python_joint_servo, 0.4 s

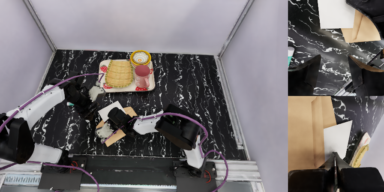R joints 63 114 56 15 4 -76, 256 105 19, 40 63 -67, 49 47 73, 0. L joints -13 82 56 -54 19 38, 236 218 84, 10 -36 -93, -81 -58 13, 64. Camera -128 -50 870, 52 -1 -86, 3 -100 2
right.servo_j([1.103, 1.987, 0.976, 0.263, 0.076, -1.332])
right.gripper.move(0.000)
left.servo_j([-0.228, 1.433, 0.980, -0.935, 0.335, 0.667])
left.gripper.move(0.064)

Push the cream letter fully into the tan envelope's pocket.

right.servo_j([1.035, 1.683, 0.748, 0.157, -0.193, -1.595])
left.servo_j([-0.382, 1.743, 1.179, -0.731, 0.297, 0.468])
